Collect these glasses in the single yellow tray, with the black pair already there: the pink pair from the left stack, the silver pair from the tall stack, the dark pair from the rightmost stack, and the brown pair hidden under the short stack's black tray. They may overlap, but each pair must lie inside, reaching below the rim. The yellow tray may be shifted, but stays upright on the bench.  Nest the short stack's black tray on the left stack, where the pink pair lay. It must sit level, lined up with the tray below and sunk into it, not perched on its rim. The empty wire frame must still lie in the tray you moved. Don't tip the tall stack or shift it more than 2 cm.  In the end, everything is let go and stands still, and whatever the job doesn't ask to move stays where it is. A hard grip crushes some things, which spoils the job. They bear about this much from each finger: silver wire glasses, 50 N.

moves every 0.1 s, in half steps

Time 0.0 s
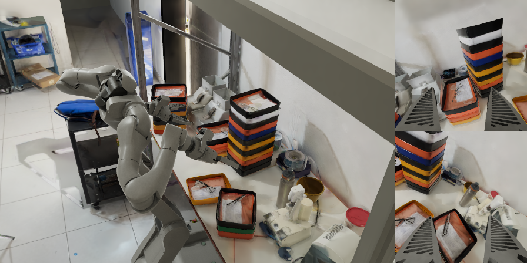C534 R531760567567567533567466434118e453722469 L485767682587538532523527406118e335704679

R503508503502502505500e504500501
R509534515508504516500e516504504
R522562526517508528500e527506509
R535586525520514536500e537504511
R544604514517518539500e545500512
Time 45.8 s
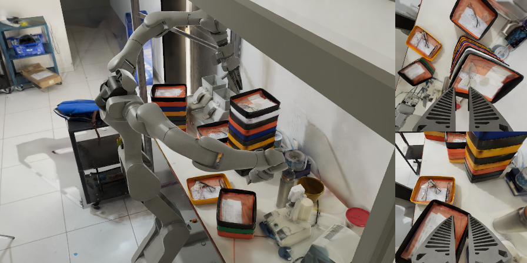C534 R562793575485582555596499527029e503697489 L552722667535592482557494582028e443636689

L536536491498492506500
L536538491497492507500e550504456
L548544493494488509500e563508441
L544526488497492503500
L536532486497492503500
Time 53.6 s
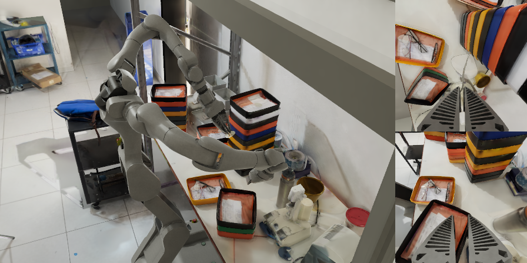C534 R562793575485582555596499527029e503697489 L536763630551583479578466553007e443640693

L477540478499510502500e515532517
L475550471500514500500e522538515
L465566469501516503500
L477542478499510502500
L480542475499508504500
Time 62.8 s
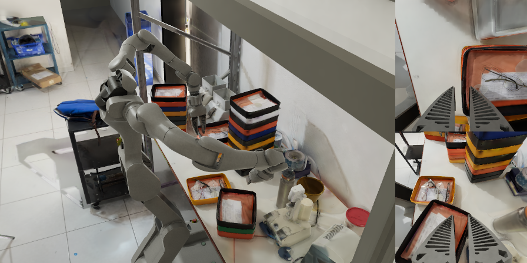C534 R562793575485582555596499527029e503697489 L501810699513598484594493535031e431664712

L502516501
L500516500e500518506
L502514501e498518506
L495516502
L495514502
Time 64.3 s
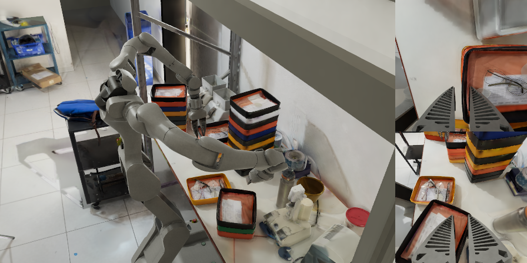C534 R562793575485582555596499527029e503697489 L502815699513598484594493534031e432668713

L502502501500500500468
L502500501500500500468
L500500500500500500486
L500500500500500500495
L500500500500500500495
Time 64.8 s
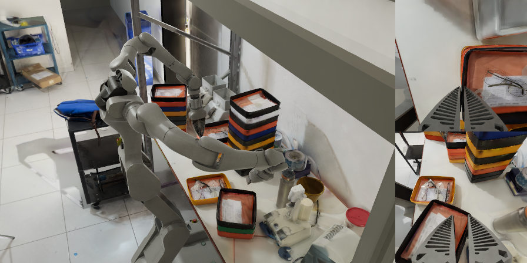C534 R562793575485582555596499527029e503697489 L502815700513598484594493534005e431667713

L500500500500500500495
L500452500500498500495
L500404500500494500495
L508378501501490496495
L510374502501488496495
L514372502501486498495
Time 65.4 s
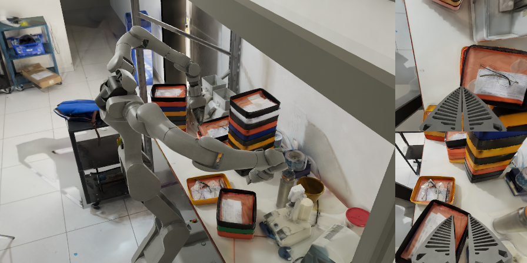C534 R562793575485582555596499527029e503697489 L501792700514598486591493540000e421658712

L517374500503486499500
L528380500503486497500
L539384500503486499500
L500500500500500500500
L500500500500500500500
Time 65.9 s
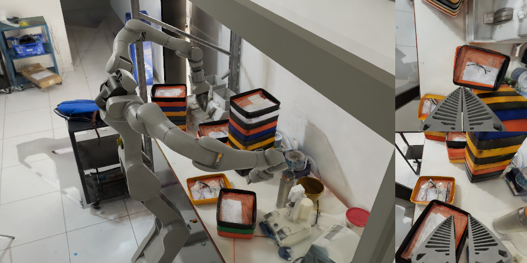C534 R562793575485582555596499527029e503697489 L506773700516598488588491547000e417649709

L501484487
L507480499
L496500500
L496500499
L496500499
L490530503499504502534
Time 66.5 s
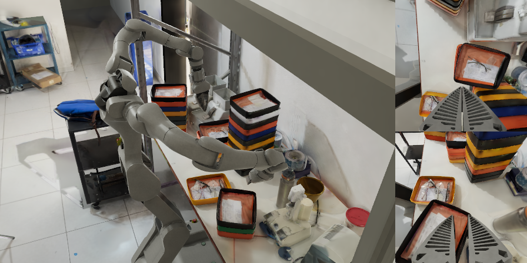C534 R562793575485582555596499527029e503697489 L507770699516598488588491547000e417648709

L488560508499512502534
L488570508497514501524
L489572506497514501506
L488574508497516501500e528522505
L486574507497516501500e532522502
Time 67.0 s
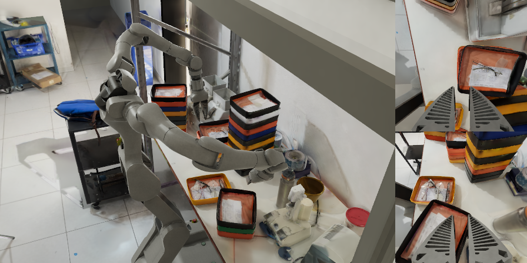C534 R562793575485582555596499527029e503697489 L504788701514598484593493536032e422655711

L493570506500516500500
L492574503499516502500
L490570503499514504500
L494546500499510502500
L496538499
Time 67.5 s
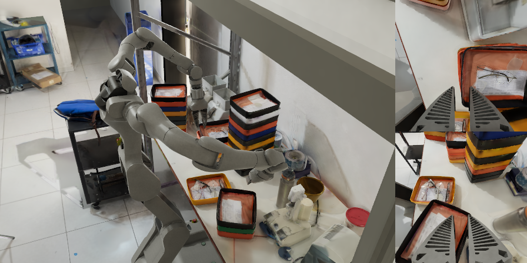C534 R562793575485582555596499527029e503697489 L502802702511598483596494526032e430661712

L500536500
L498534499
L498528499
L498524499
L500520500
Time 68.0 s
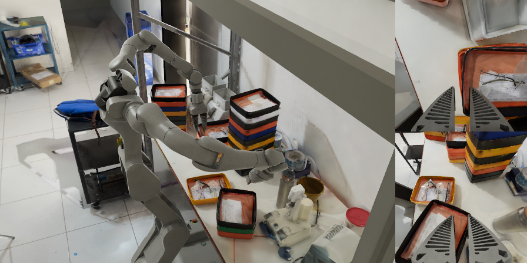C534 R562793575485582555596499527029e503697489 L502810702511598483596494526032e433665712

L500514500
L500512500
L503512499
L503512499
L501512498
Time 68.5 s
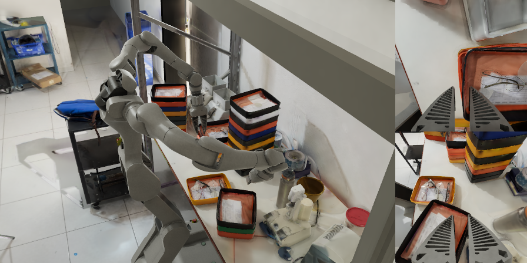C534 R562793575485582555596499527029e503697489 L502813703511598483596494526032e434666712

L501508498
hold
hold
hold
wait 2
L500500500500500500467
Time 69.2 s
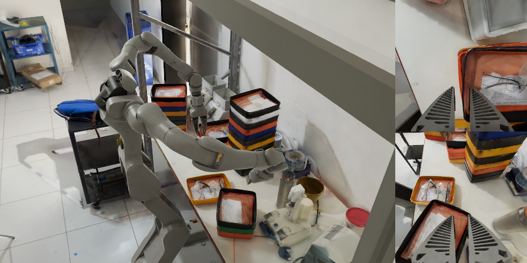C534 R562793575485582555596499527029e503697489 L502813702511598483597494525023e435667712

L500500500500500500467
L500500500500500500485
hold
hold
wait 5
L500480500
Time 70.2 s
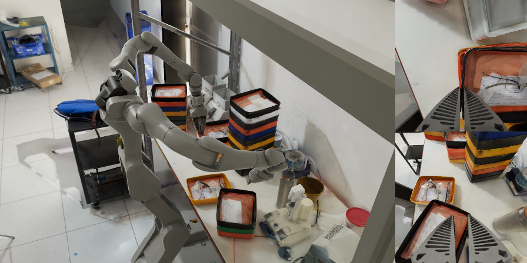C534 R562793575485582555596499527029e503697489 L502813702511598483597494525004e435667712

L500460500
L502438501500494500496
L503426503501488498496
L504410501501484498496
L504398500501482498496
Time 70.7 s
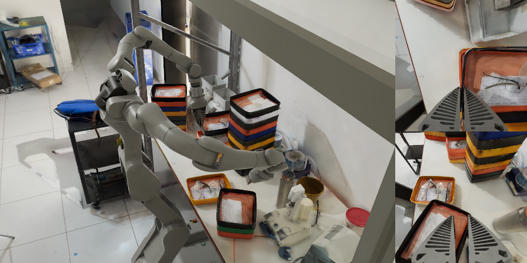C534 R562793575485582555596499527029e503697489 L502796703512598484594494532004e426658712

L514388497501482498496
L520384497501482498496
L531390498501482498496
L538398496501482498496
L541418495503484499496
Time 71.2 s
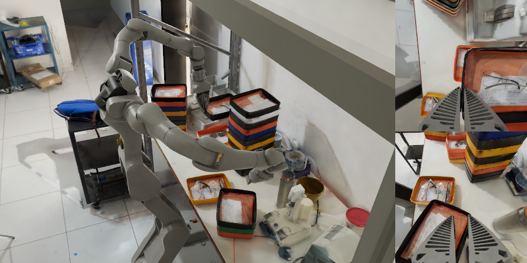C534 R562793575485582555596499527029e503697489 L508772701515598486589493545004e420648708

L542432498502484501496
L533448498500488500496e531456465
L528462500502490501496e529460464
L523470501
L508490501
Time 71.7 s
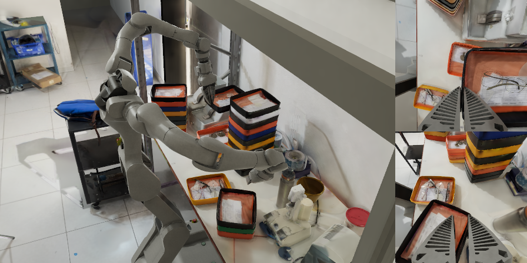C534 R562793575485582555596499527029e503697489 L516759701517598489585492553004e426639701

hold
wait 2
L495500507497492501496
L494498515497486501496
L493496523500478500496
L491496527500474500496e494490493
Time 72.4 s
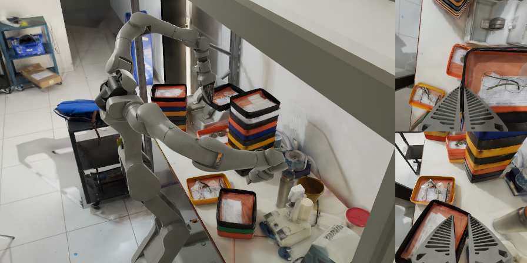C534 R562793575485582555596499527029e503697489 L515759704517598490578493563004e425639702

L486498529499470502496e494490493
L489492537502466501496
L488494540502462501496
L486494540500462500496
L485494542500462500496
